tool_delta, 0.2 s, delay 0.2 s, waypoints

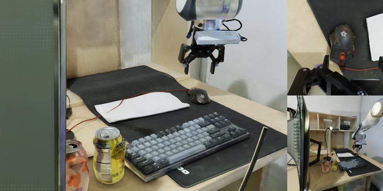R 188 378 1156, -5 99 15, -99 -3 -16, 88. Camera 484, 0 37 93, 100 0 0

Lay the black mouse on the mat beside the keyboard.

R497492514503501499501
